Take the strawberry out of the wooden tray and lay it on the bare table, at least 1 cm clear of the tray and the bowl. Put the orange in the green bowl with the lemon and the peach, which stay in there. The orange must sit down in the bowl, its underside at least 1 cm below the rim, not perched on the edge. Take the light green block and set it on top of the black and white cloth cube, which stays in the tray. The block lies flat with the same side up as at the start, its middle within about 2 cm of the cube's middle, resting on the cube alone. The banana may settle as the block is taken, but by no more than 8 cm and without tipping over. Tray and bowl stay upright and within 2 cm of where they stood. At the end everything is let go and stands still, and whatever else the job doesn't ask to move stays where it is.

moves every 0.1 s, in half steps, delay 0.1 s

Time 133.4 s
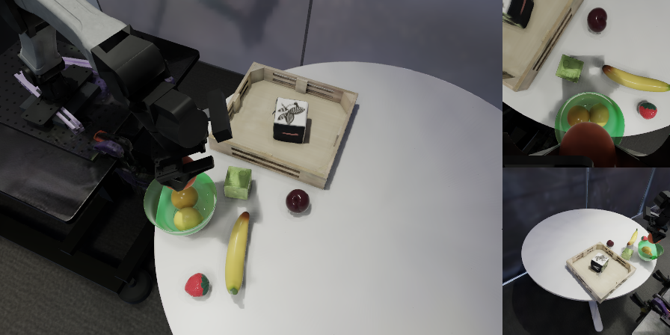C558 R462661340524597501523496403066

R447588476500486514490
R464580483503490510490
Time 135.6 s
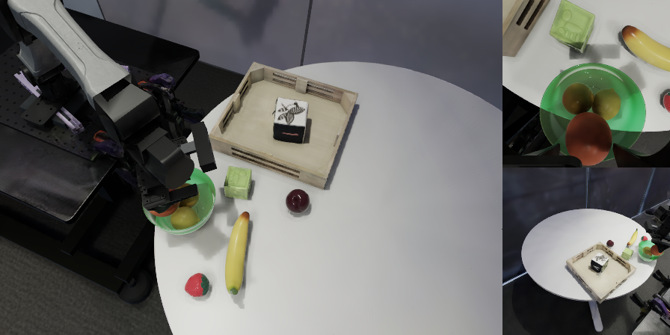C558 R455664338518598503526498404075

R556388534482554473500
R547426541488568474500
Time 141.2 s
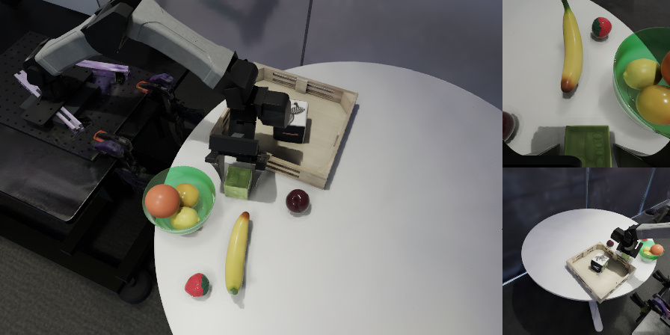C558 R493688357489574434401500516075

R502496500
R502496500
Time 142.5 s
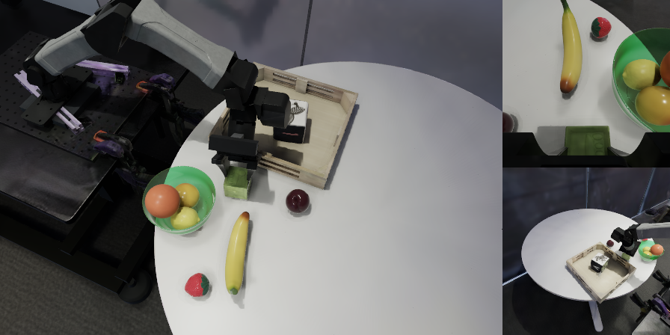C558 R493687356489575434401499516042

R538378499496488487490
R554322502491476478490
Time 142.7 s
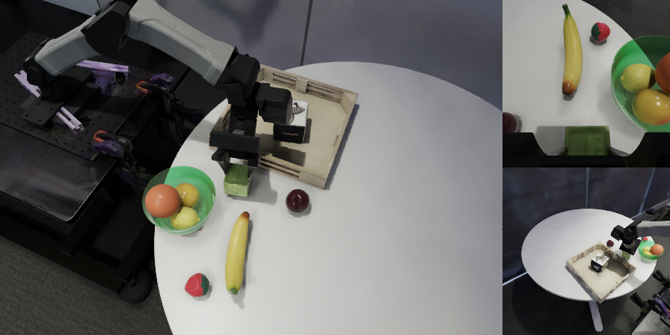C558 R495681356490574434401500515042

R542326514492456485490
R540328520492442489490
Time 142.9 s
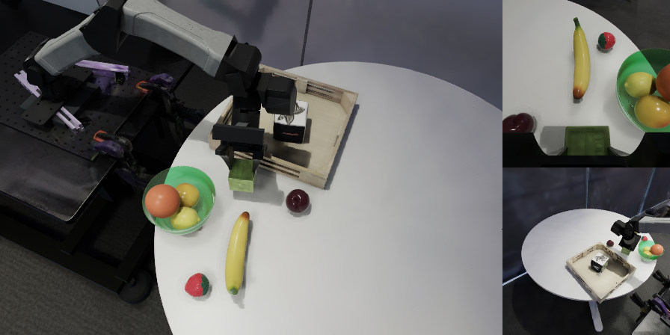C558 R498672355497574433400503509042

R535354537493430495490
R518400555495424509490
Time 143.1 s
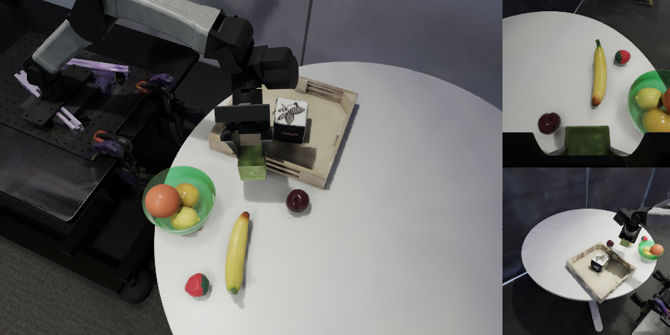C558 R505655356516570431401512489042

R515440567495420518490
R516454571495420518490
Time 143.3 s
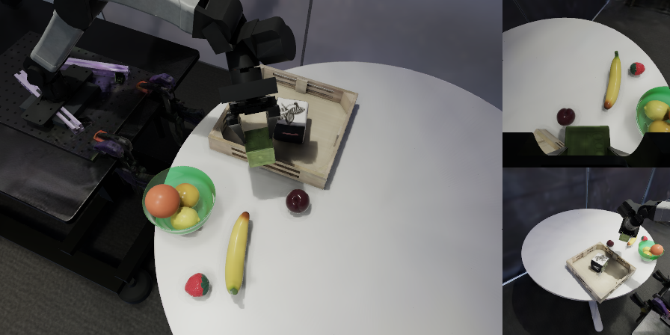C558 R506652359524570433404510475042

R518454573494420513490
R521446576493422509490
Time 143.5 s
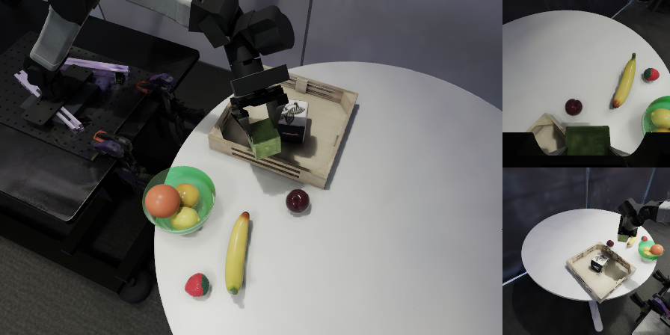C558 R509651364534571438410506457042

R523444582493422507490
R526450589493420505490
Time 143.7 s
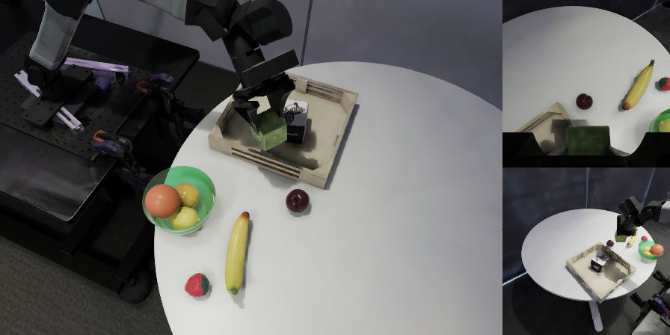C558 R512648368544571444419505442042

R525458593493420503490
R525466593493420503490
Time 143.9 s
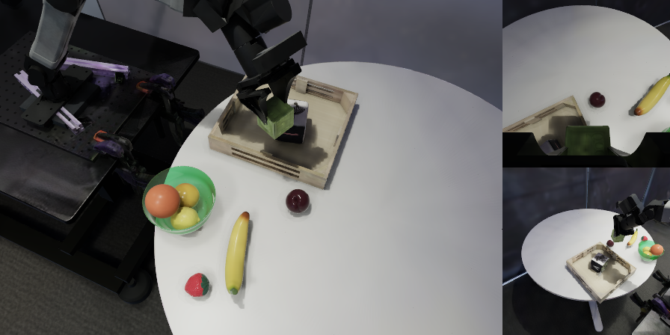C558 R516646376555570455435503424042

R525488594493420505490
R527506595495418507490
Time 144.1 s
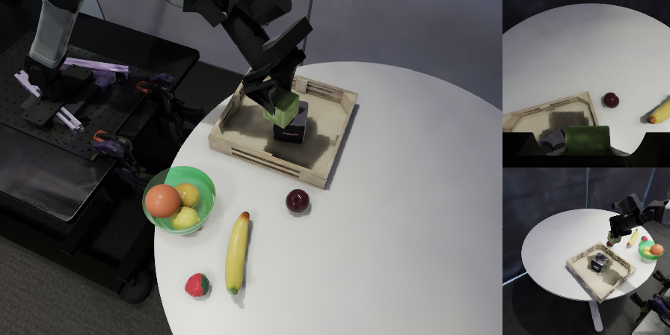C558 R518646382562571466450502413042

R530532603496420512490
R537556610496422512490
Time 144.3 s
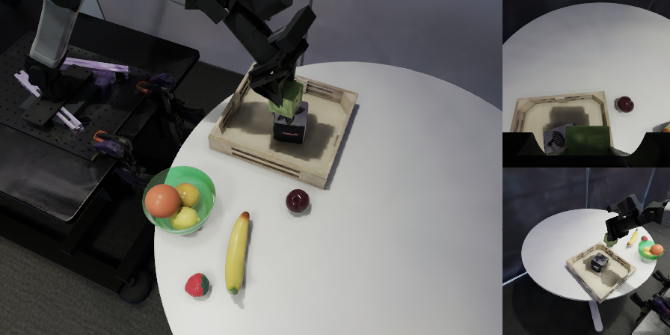C558 R520646387565572475463501407042

R537578596499438510490
R531588579499452506490
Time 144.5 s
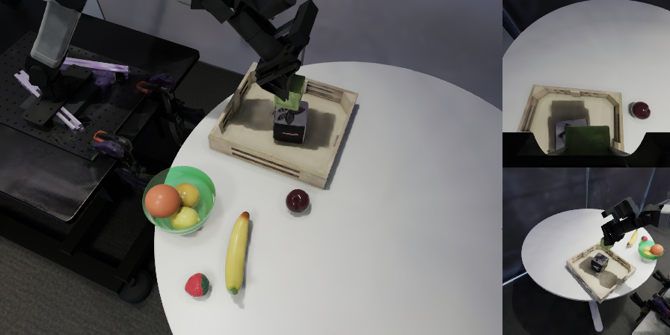C558 R523652394566573486480499402042

R516574547500472502490
R501566522500484502490
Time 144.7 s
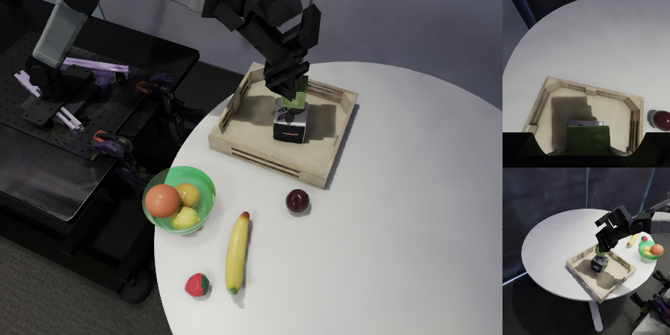C558 R527658399569572492489500401042

R488562512499492508490
R486560510499494510490
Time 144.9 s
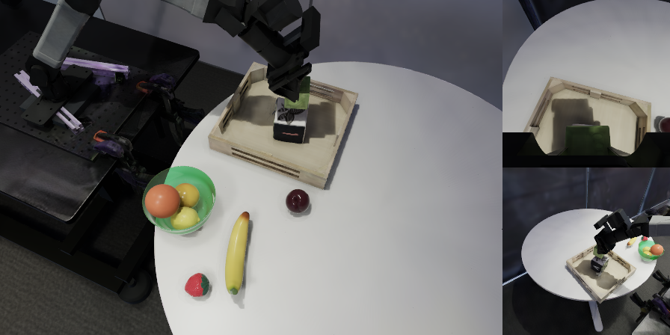C558 R527660399569572493490499400042

R487548508499496508490
R486538510499496506490
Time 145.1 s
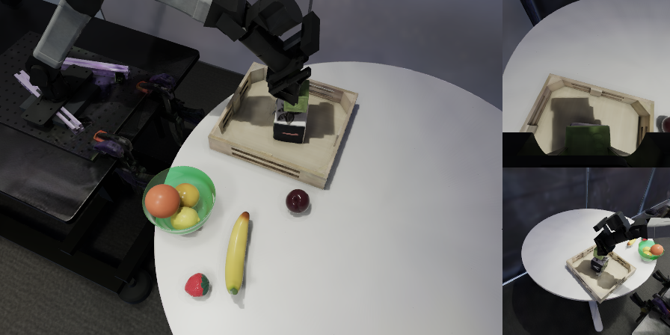C558 R527662399569572493490499400042

R486530510501496506490
R486526510501496506490
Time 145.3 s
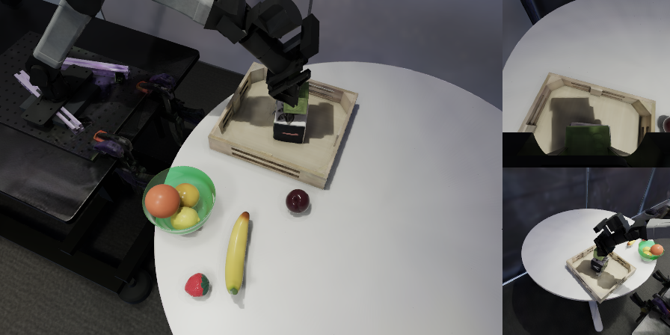C558 R527663399569572493491499400042

R489524508499496506490
R489524508499496506490
